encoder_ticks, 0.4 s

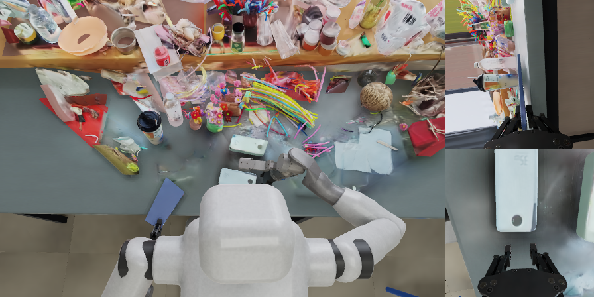R joints 21 44 -54 -113 -18 59 63, 285 -115 55, 3 24 -97, 99 -16 -1, 31. L joints 51 26 15 -71 72 1 69, 135 278 17, 97 -21 -7, -7 2 -100, 9. Camera 5 47 1256, 32 -1 -95, 0 -100 1
2286,2550,1436,759,1840,2717,2770,31,2630,2339,2217,1235,2863,2061,2832,9

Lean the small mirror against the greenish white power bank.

2286,2550,1436,759,1840,2717,2770,31,2607,2389,2212,1272,2905,1996,2851,0
